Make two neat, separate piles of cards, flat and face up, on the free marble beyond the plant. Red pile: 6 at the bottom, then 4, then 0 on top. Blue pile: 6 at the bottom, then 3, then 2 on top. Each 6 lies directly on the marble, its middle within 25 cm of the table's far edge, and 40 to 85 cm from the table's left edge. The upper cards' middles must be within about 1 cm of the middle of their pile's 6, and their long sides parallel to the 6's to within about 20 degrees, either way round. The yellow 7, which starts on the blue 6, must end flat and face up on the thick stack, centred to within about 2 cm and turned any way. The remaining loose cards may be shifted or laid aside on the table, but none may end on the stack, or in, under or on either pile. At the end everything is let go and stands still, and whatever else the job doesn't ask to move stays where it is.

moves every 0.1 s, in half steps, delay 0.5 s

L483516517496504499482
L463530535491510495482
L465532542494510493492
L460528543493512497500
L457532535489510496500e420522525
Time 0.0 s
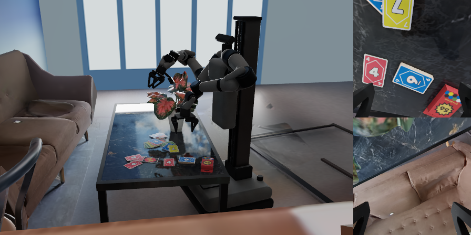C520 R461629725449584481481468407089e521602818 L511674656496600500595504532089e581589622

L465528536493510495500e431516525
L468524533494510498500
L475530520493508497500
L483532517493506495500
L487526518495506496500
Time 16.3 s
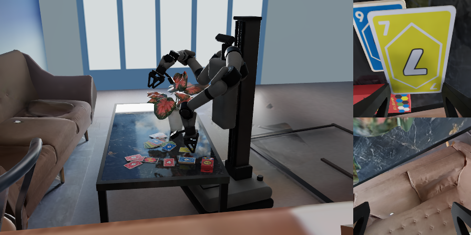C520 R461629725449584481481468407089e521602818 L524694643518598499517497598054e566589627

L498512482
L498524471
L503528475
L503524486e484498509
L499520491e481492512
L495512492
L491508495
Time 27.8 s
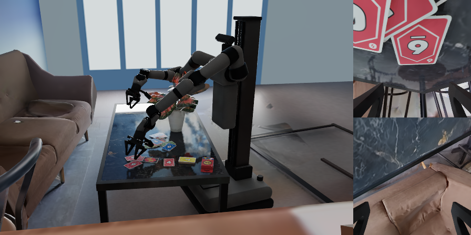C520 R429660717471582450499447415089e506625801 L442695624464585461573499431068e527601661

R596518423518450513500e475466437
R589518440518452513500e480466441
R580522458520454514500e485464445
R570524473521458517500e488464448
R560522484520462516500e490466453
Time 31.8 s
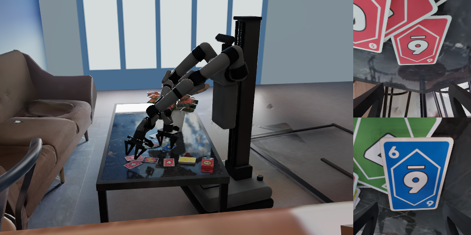C520 R485705672489599488588504453070e495620752 L442695624464585461573499431068e527601661

R505504498
R503504497
R503502499
hold
hold
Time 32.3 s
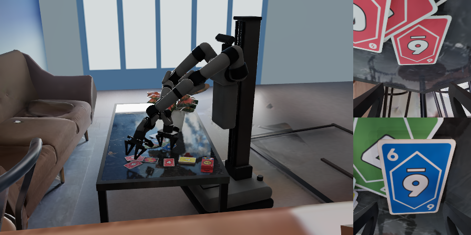C520 R485706672489599488588504453070e495621752 L442695624464585461573499431068e527601661

hold
R500504500500502500495
R500506500500502500495
R500504500500500500495
R499502502500500500495
R497500501500500500495
R498500499500500500495
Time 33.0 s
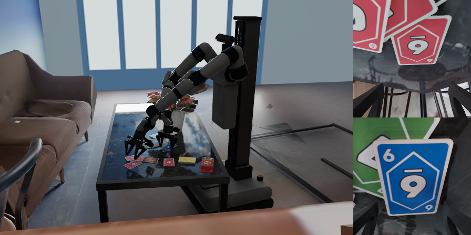C520 R485706672489599487588504452070e495621752 L442695624464585461573499431068e527601661

R498500499500500500495
R497500501502500501495
R497500501502500501495
R497500501500500500495
R499500502500500500495
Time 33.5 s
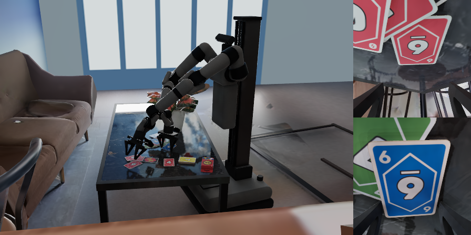C520 R486707672490599487587503452061e495621752 L442695624464585461573499431068e527601661

R499500504502500501495
R499488502502500501495
R500476500500500500507
R500448500
R499424502
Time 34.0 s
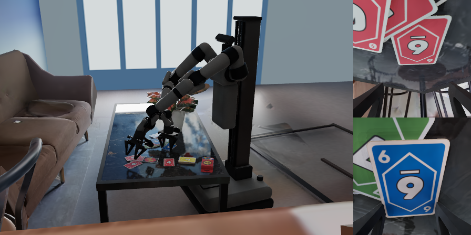C520 R486707672490599487587503452054e495621752 L442695624464585461573499431068e527601661

R493446502
R490480503
R500500506
R502502507
R502502505
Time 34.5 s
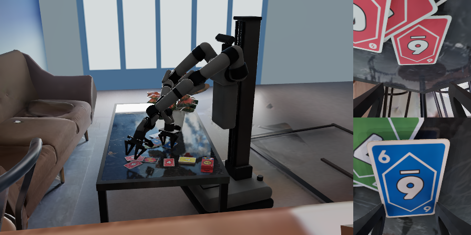C520 R487701671491599487588502452053e495619753 L442695624464585461573499431068e527601661

R502500505
R502500505
hold
hold
hold
hold
